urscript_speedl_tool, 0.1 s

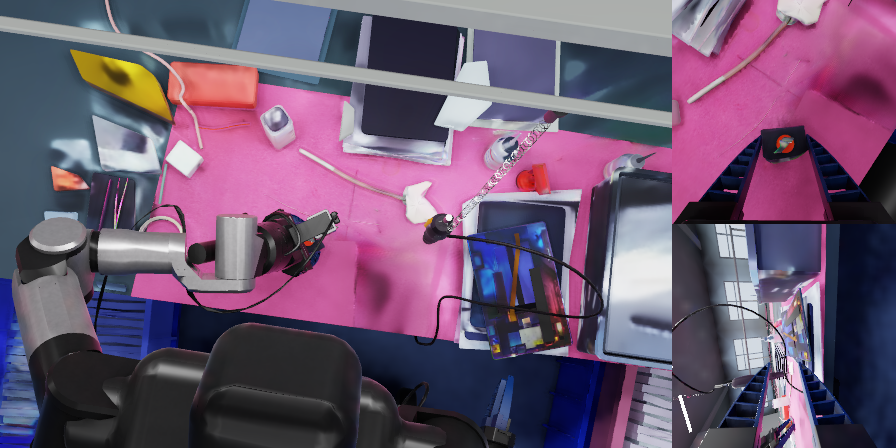R 308 1313 -110, 32 20 93, -6 98 -19, 40. L -52 1369 161, 38 90 19, 45 0 -89, 61. Camera 1417, 0 99 14, 100 0 0

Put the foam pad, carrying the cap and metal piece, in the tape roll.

speedl(in_tool([0.000, 0.000, 0.000, 0.00, 0.00, 0.00]), a=5) # right
rq_move(155) # right
speedl(in_tool([-0.061, -0.049, -0.028, 0.00, -0.01, 0.08]), a=5) # left
rq_move(144) # left
